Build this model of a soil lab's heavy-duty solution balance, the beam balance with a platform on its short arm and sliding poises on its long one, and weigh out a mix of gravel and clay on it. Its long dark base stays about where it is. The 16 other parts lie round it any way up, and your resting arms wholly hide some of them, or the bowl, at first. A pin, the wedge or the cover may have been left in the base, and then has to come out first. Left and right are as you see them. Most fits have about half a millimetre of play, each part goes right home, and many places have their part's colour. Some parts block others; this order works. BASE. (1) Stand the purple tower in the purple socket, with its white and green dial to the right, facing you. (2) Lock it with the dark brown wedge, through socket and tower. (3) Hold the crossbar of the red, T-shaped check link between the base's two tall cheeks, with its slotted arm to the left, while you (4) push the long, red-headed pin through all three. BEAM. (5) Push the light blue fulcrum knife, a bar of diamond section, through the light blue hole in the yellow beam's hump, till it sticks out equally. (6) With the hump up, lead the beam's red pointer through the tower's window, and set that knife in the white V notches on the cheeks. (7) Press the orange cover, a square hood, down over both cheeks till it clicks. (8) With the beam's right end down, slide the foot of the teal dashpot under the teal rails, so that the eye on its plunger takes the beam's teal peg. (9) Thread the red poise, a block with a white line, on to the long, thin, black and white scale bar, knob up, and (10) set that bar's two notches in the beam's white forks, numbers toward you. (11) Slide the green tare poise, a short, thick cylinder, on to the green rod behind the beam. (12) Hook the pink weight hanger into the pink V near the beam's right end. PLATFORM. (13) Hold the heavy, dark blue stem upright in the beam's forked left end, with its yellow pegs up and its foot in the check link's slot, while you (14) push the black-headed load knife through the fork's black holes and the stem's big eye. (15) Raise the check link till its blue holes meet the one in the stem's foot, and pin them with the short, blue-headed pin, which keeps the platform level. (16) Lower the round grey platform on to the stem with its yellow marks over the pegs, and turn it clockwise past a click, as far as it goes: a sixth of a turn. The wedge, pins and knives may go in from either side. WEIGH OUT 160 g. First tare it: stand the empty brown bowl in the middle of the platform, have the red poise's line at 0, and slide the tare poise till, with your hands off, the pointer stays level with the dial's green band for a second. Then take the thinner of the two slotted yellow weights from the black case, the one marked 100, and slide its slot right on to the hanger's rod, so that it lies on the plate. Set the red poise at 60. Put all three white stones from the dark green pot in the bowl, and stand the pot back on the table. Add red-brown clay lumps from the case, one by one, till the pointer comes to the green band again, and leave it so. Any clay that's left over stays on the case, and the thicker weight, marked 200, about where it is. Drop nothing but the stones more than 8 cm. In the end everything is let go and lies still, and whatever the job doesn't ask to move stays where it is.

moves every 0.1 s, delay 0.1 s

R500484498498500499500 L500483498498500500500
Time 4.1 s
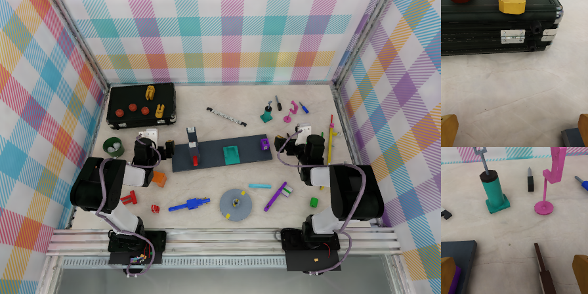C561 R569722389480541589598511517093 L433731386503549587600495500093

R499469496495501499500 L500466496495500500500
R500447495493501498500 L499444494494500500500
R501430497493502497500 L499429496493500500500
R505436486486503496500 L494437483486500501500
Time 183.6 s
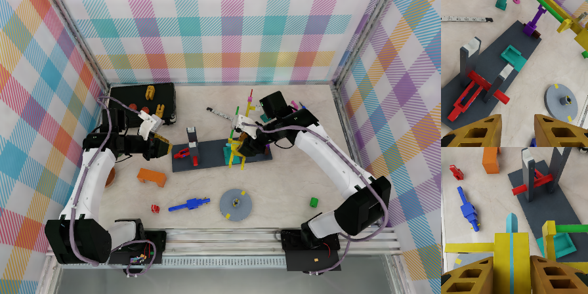C561 R512684352431572508521510597024 L455685356574557535561463430024

R489475528513513502490 L473493487501498503500
R488477529513514502490 L470490489502497503500
R485475530513515502490 L462491491502494503500
R487478529513513503490 L473491491501497503500
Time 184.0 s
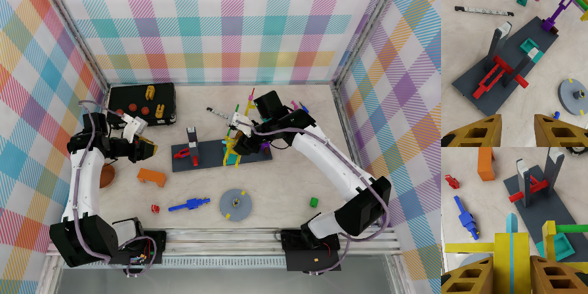C561 R509681353433573513528509596024 L442685355568560542569466436024

R487479531512514503490 L475493491500498502500
R486479532512515502490 L472494492500497502500
R483476532512516502490 L463495493500494503500
R485476531513514503490 L475494493500497502500
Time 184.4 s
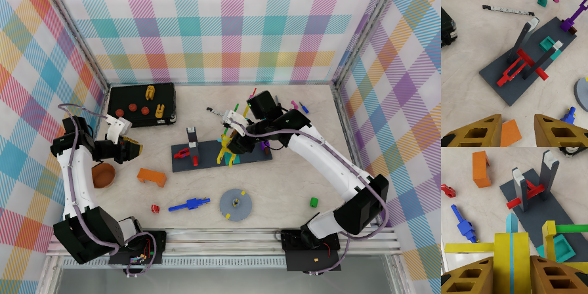C561 R505680354434574517534510593024 L430685355562561549576470442024

R487475532513514504490 L476493492500498502500
R486475533513515503490 L472494492499497502500
R483474533513516503490 L463494493499494502500
R485475531513514504490 L475495493499496502500
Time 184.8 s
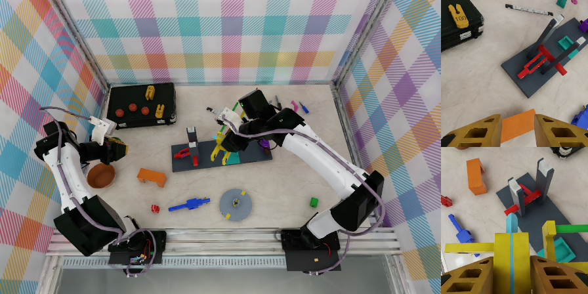C561 R500679355437574521541510591024 L418685355555563555582474448024

R484474532512516504490 L491495492
R481471534512519504490 L503494492498503500500
R475468535512521504490 L505494493498503499500
R475469533511522504490 L504494494498502499500
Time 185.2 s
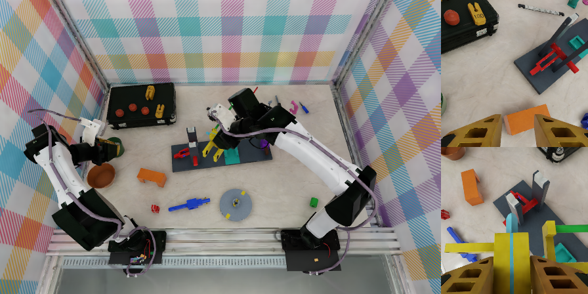C561 R494676357439575526548509587024 L413685355552563557583476450024

R478471533510523504490 L504495494497501499500
R481472533509524503490 L504495494497501498500
R483474532509525502490 L504496494497501498500
R484474531509524502490 L504499495
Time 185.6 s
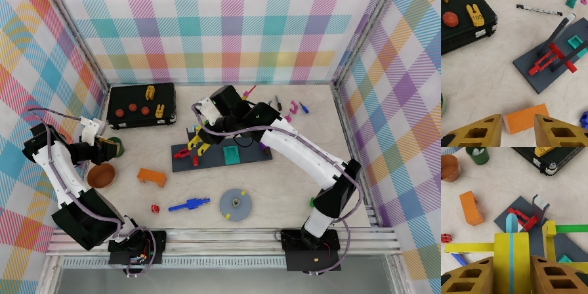C561 R485672360441574534559510580024 L413683354553563557583476450024

R486476530508524502490 L503500496
R487477530508524502490 L501500498
R487480530508525502490
R487483528508525501490
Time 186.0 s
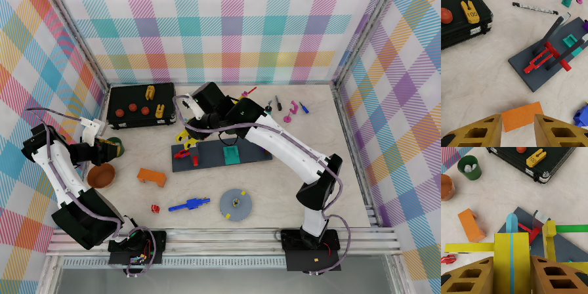C561 R477668363446574541569511571024 L414683353555563555582473450024

R487490528508526502490
R488495528507527502490
R488507529507530503490
R486514531507533504490
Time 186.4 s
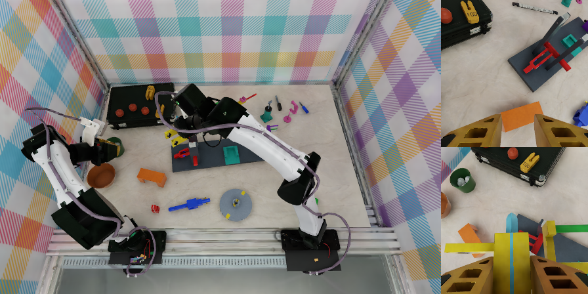C561 R469669365453575547579513560024 L414683353555563555582473450024

R492509529508529504490
R490509530510529505490
R491507531511529506490
R494499530512526506490
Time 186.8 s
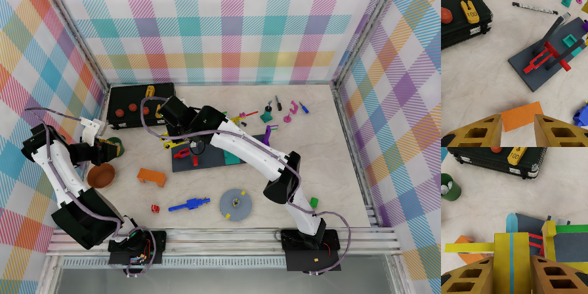C561 R463681367464577552590514541024 L414683353555564555582473450024

R494498529512524506490
R495498527512523506490
R498496527512522505490
R500498525512520503490
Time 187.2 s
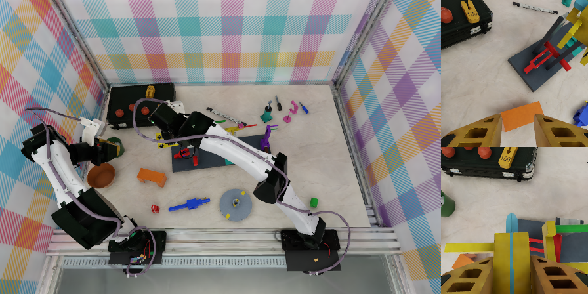C561 R459686369468576556594517529024 L414683353554564555582473450024

R506496524512518502490
R511494524511516501490
R515491524512514501490
R516491523512512500490
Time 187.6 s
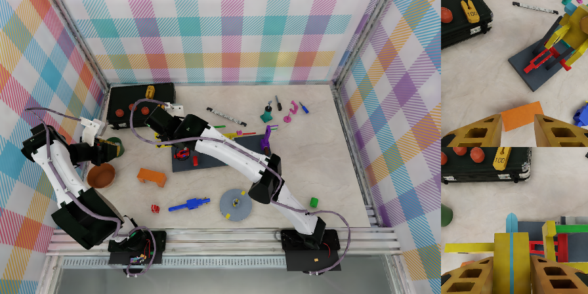C561 R457689370472576558596519521024 L414683353554564555582473450024

R518486523513511501490
R518469524515510505490
R520460523515509506490
R522458522515509505490
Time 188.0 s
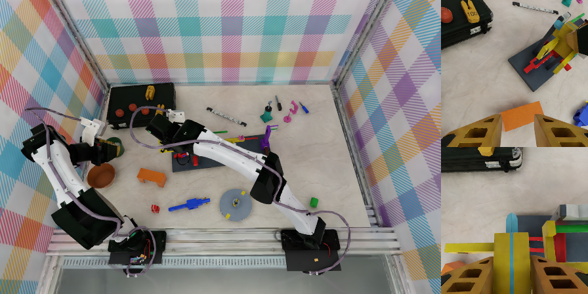C561 R458698370476579557597516519024 L414683353554564555582473450024

R522459522514509504490
R522460522514509503490
R521461522514509503490
R521462522514509502490
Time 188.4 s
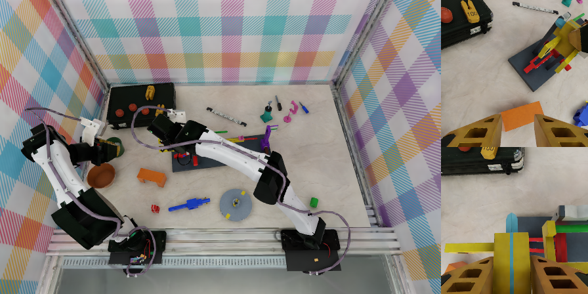C561 R459697370474578558597518519024 L414683353554564555582473450024

R521462523513509502490
R521462523513509502490
R521464522513509501490
R520471521513509500490
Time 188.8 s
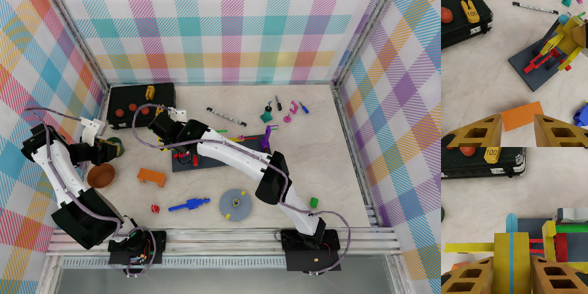C561 R459692370472575559596521519024 L414683353554564555582473450024

R518482519511508498490
R511496515508506496490
R499505506505503497490
R492507500
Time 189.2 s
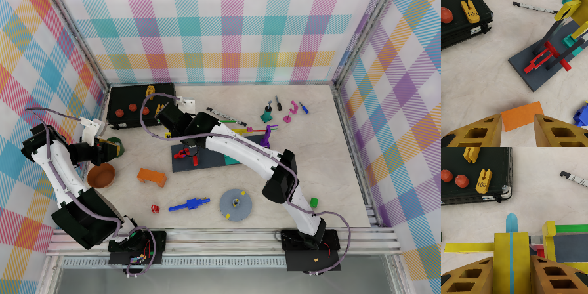C561 R467685376477570567597519513024 L414683353554564555582473450024

R490508498
R489510496
R491511497
R493511498
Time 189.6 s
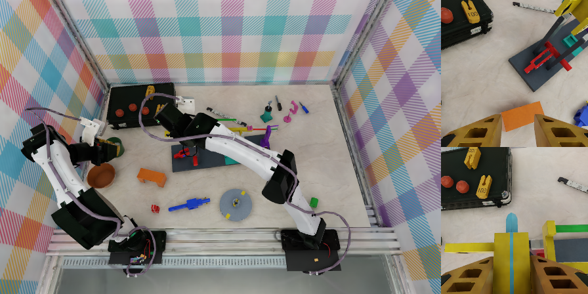C561 R466684376478568570597519513024 L414683353554564555582473450024

R496510500
R499506501
hold
R501497500
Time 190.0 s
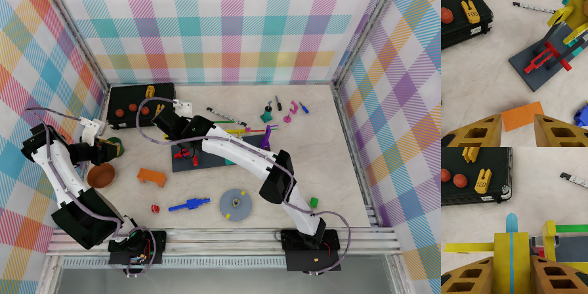C561 R464688376479569569598517513024 L414683353554564555582473450024

R501497500
R501497500
R501497500
R501497500
R501497500
R501497500
R500497500
R500497500
R502498499
R503498499
R505499499
R507499498
R506494497
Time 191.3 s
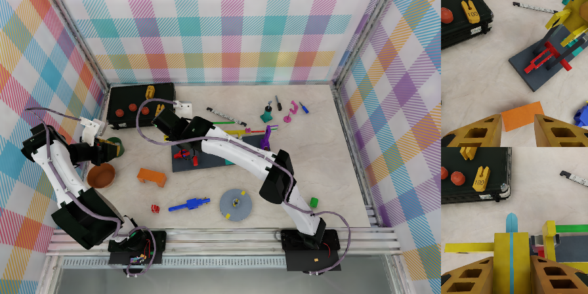C561 R464690376479570568598516513024 L414683353554564555582473450024

R506489497
R505489498
R505489498
R505489498
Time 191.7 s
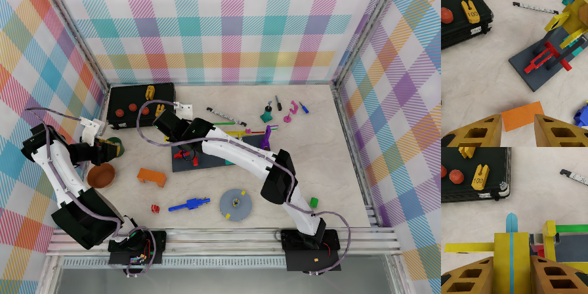C561 R465690376479570568598516514024 L414683353554564555582473450024

R505489498
R504490498
R503492499
R503497500
R501502500
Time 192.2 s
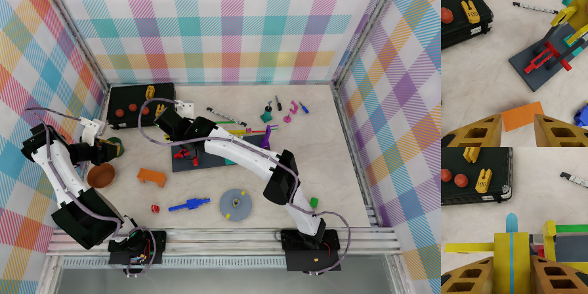C561 R465687375477569569597518514024 L414683353554564555582473450024

R501505500
R500504500
R500503500
hold
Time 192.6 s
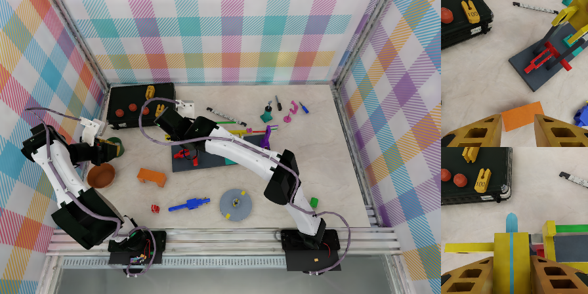C561 R466687375478569569597518514024 L414683353554564555582473450024

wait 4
R503502501
R506502501
R510503501499500499490
R512498502
R509494502
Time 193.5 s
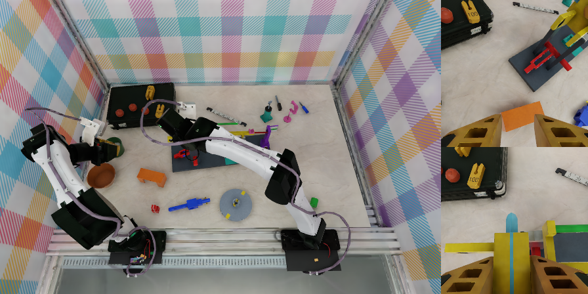C561 R468690375480571568598516513024 L414683353554564555582473450024

R507495502
R504495502502499502490
R503496501
R501496501502499501490
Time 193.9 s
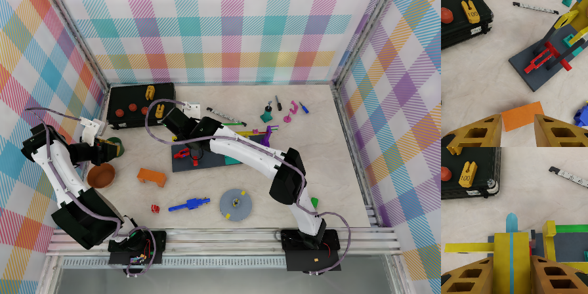C561 R471691376481572567598514513024 L414683353554564555582473450024

R499497501502499500490
R498498501
R498498501
R498498501
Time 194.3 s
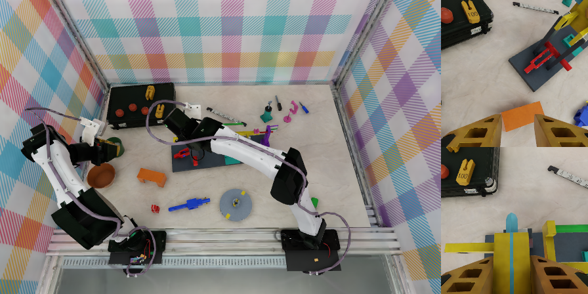C561 R472692376481572567598513514024 L414683353554564555582473450024

R498497500
R498497500
R499497500
R499496500
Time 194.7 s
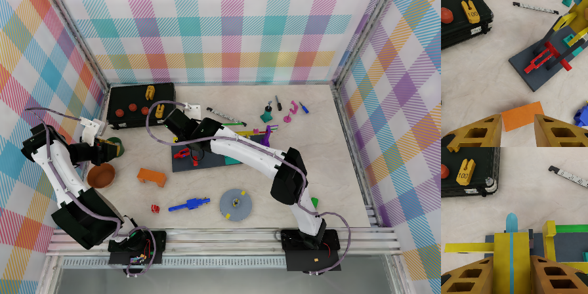C561 R472692376481572567598513514024 L414683353554564555582473450024

R500495500
R500495500
R501495500
R501497501
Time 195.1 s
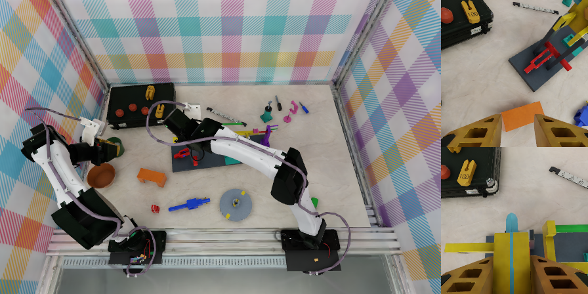C561 R472692376480571567598514514024 L414683353554564555582473450024

hold
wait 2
R501501501501501499490
R503500503
R502500503
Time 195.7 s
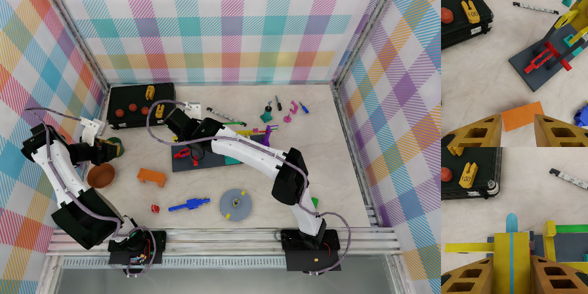C561 R472691376480571568598514514024 L414683353554564555582473450024

R502501502
hold
hold
hold
hold
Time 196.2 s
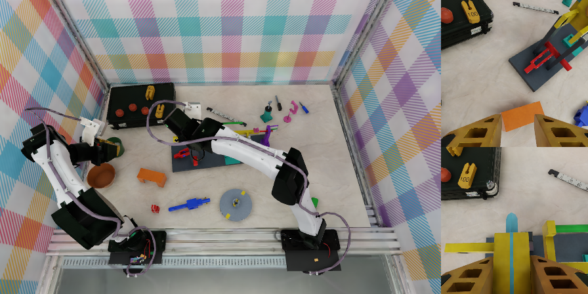C561 R472691376480570568598514514024 L414683353554564555582473450024

R500502501501500499490
R500505500
R500508500501500497490
R499509500
R499508501501500497490
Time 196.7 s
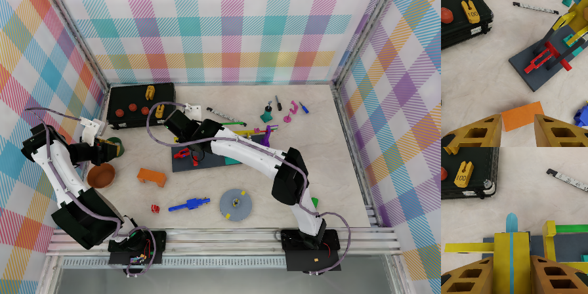C561 R472693377482570569598512514024 L414683353554564555582473450024

R499511501500500497490
R499514500500500496490
R499517500500500496490
R498519500500500495490
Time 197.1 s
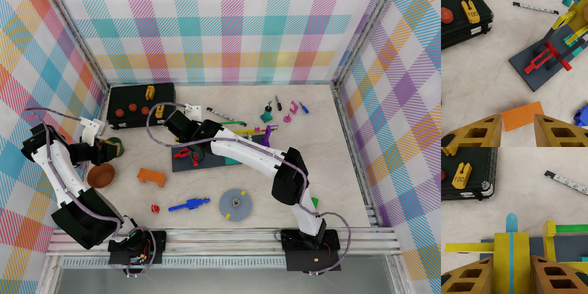C561 R473693377483570570599511513024 L414683353554564555582473450024

R498520500500500495490
R496519500500500495490
R496522499499500495490
R496521499499500495490
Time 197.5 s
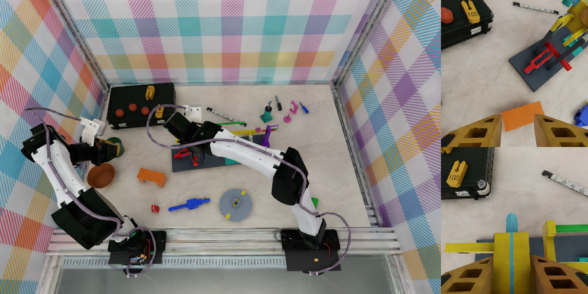C561 R473695377485569570599509513024 L414683353554564555582473450024

R495524499499500495490
R495527499499500494490
R496527499499500494490
R496526499499500495490
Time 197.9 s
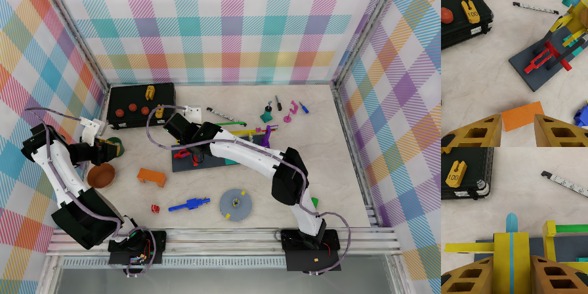C561 R473695377485569571599508513024 L414683353554564555582473450024

R495525499498500495490
R495523499498499495490
R495521499498499496490
R495521499498499496490
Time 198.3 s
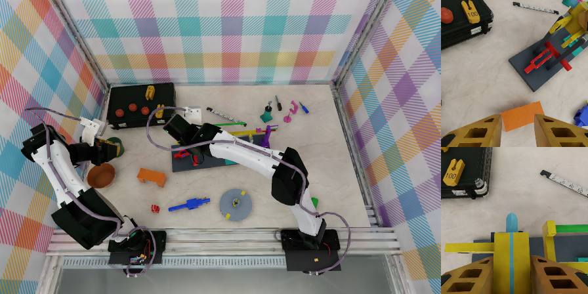C561 R474696377486569571599507513024 L414683353554564555582473450024

R495520499498500496490
R496517499498500497490
R498509500
R501503502
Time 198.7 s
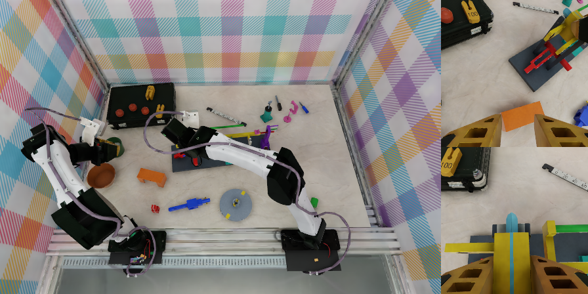C561 R472701377488570570599504514024 L414683353554564555582473450024

R502500501
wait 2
R501499500499500500516
R501499500499500500516
R501495494499500500514
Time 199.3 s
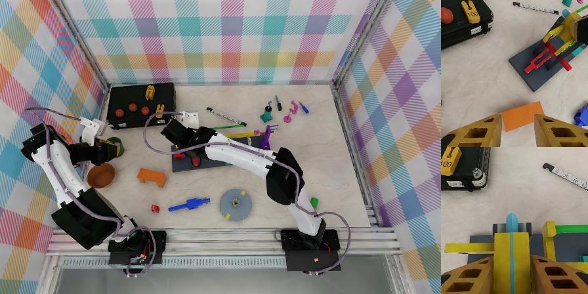C561 R472702377488570570599504514031 L414683353554564555582473450024

R502490489
R505480479
R509471470
R508472472
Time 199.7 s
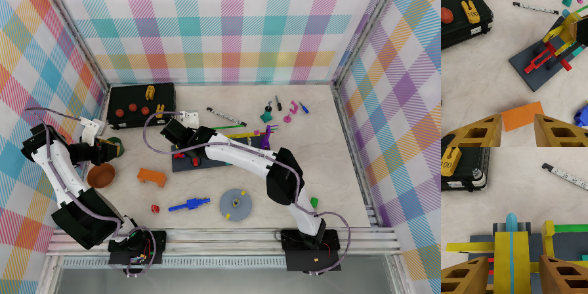C561 R472701375488570570599503513039 L414683353554564555582473450024

R509473479
R510476489
R511480494
R510481494
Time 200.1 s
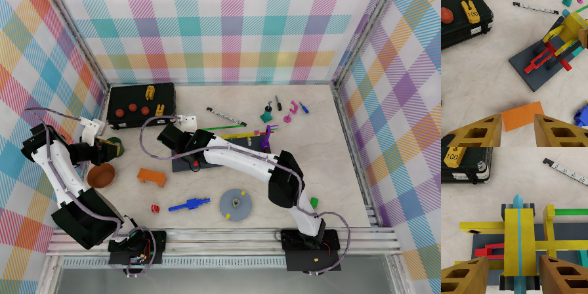C561 R472699371488571569599502514039 L414683353554564555582473450024

R509481494
R507482495
R504488497
R501496498
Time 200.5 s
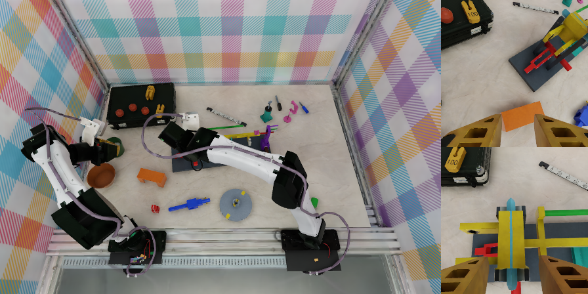C561 R474693370488570570599504513039 L414683353554564555582473450024

R500503498
R499505499
R499504499
R498504499
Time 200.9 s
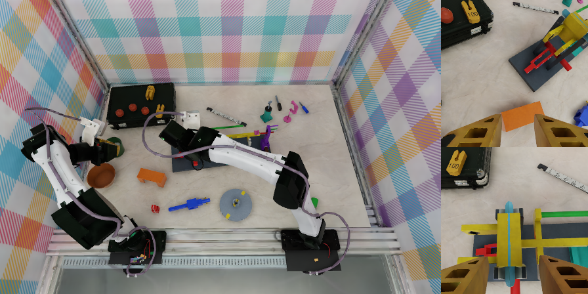C561 R474693369488570570599504513039 L414683353554564555582473450024

R499504499
R499504499
R499504500
R499504500
R499504500
R493495496500494499525
R487487492500488499525
R480480487501480499512
R474474484500475500500
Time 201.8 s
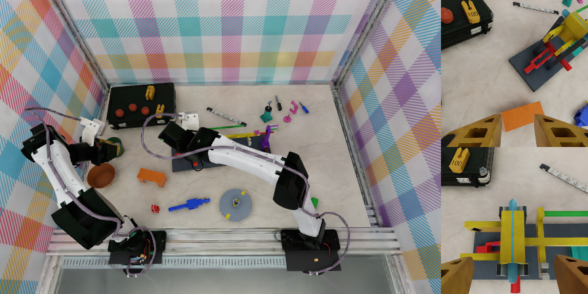C561 R473693368487570570598502517063 L414683353554564555582473450024

R470478482500472502500
R467481482501470504500
R465490481502469505500
R465500480502469504500
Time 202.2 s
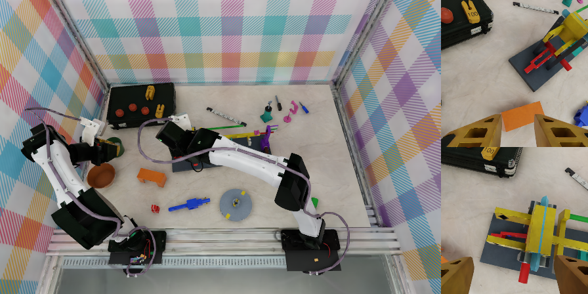C561 R467690364473572564592499539063 L414683353554564555582473450024

R463508479501468504500
R461510479501468505500
R461508479501468506500
R461505479502468506500
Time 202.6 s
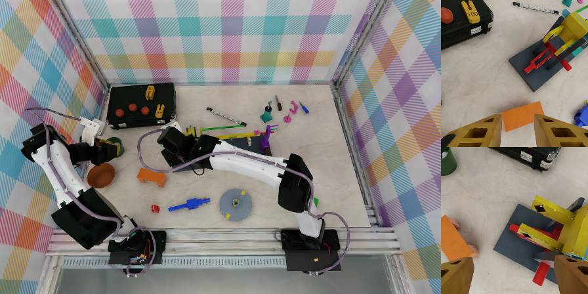C561 R460697358460574554579498562063 L414683353554564555582473450024

R460507479502467507500
R460513478502467506500
R462525479501468505500
R463535480501470504500
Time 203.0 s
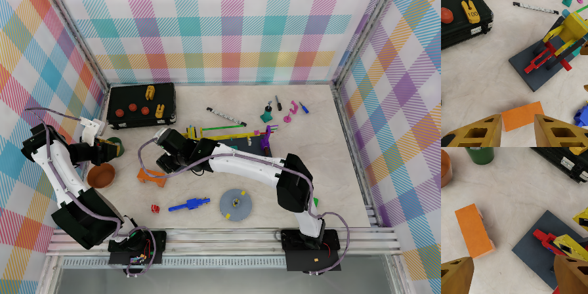C561 R452699353445572543560498580063 L414683353554564555582473450024

R469538484500476503500
R472544486500478502500
R474541487500480503500
R475537488500482505500
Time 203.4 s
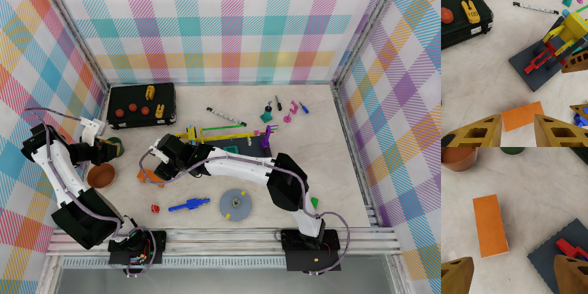C561 R447709349439573531543498590063 L414683353554564555582473450024

R477533490500484505500
R481525492499487504500
R481520494499489504500
R481518495499491504500
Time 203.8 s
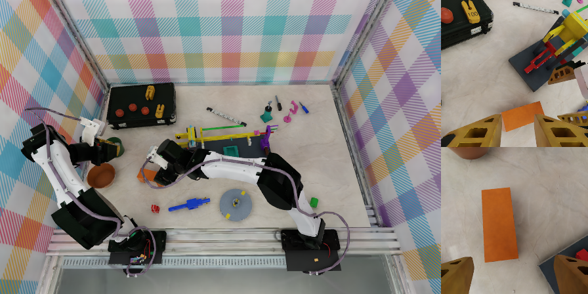C561 R443717347436573525534498594063 L414683353554564555582473450024

R481517496499492505500
R481515496499492505500
R480511496499493505500
R480509497500493505500
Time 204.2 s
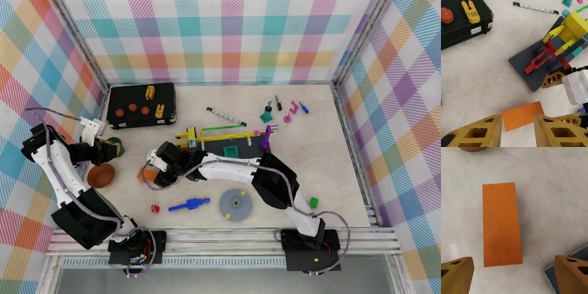C561 R442721347436573523532498595063 L414683353554564555582473450024

R479508497500493505500
R479506497500493506500
R480502496500493506500
R482500496499493506500
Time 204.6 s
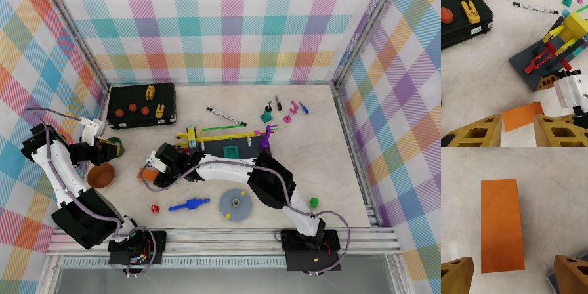C561 R441725347437574522531497595063 L414683353554564555582473450024

R483499496499494506500
R484499496499494506500
R485501496499494506500
R485501496499494506500
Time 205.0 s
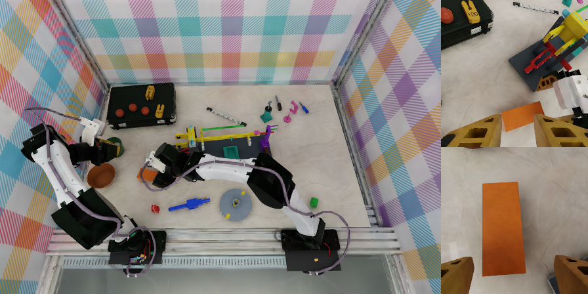C561 R440724347436573522530498595063 L414683353554564555582473450024

R488501497499495505500
R492499498500497503500
R495497499500498502500
R497496501
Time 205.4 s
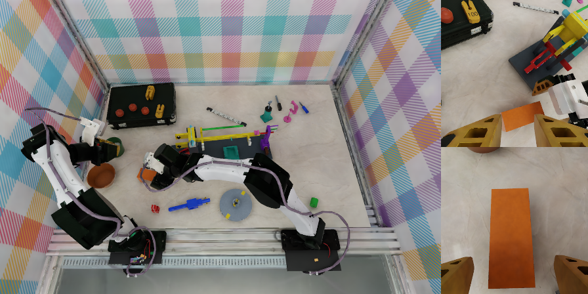C561 R437725346432571518526500597063 L414683353554564555582473450024

hold
R501502501
R502503500
R502503501
